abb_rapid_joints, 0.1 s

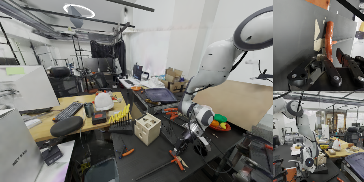R joints 4 62 -7 -117 102 125 -89, 439 119 27, 16 75 -65, 14 63 76, 28. Camera 324 529 564, 71 -61 -35, -65 -76 1
MoveAbsJ [3.9,61.8,-6.9,-117.4,102.2,124.8,-89.0], vmax, fine, tool0;
g_MoveTo 27.9;

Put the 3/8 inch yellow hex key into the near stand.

MoveAbsJ [3.1,55.8,-8.8,-122.8,99.6,123.6,-87.8], vmax, fine, tool0;
g_MoveTo 28.1;
